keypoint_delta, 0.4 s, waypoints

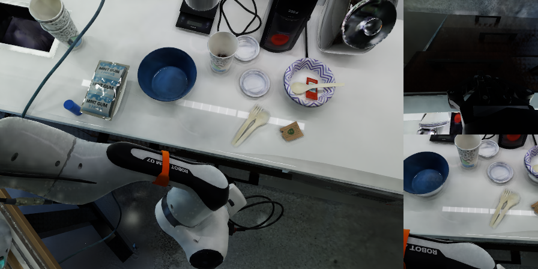R 45 814 77, 10 79 60, -98 -1 18, 0. Camera 732, 0 97 24, 100 0 0

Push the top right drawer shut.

R511499535505493507505493507
